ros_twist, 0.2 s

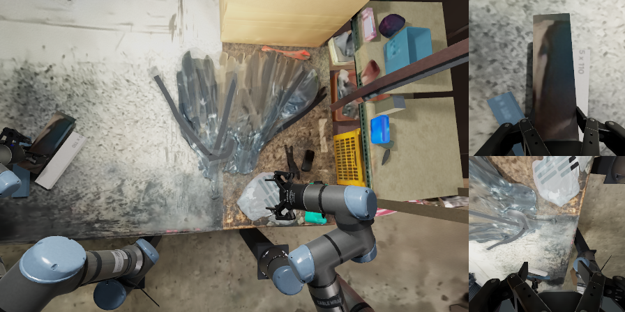R 379 -200 422, 0 50 -87, -100 0 0, 88. L 541 685 86, 13 -11 -98, -46 -89 4, 71. Camera 450 22 1197, 7 -15 -99, -1 -99 15

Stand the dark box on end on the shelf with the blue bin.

right_twist: {linear: {x: 0.000, y: 0.000, z: 0.000}, angular: {x: 0.00, y: 0.00, z: 0.00}}
right_gripper: {position: 0.088}
left_twist: {linear: {x: 0.129, y: -0.290, z: 0.110}, angular: {x: -0.02, y: -0.04, z: -0.40}}
left_gripper: {position: 0.031}
